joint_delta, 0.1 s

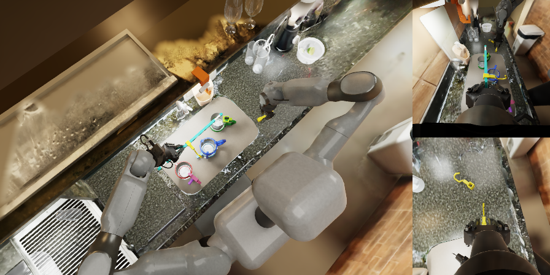R joints 90 32 -158 112 -144 28 42, 323 -437 30, -2 -11 -99, -99 15 0, 34. L joints -62 -37 97 -111 -73 27 38, 411 49 217, 6 -64 -77, -100 -9 0, 12. Camera 132 133 1272, 23 -18 -96, -62 -79 0

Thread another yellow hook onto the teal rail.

R490492508498492504498501 L500500500500500500500488
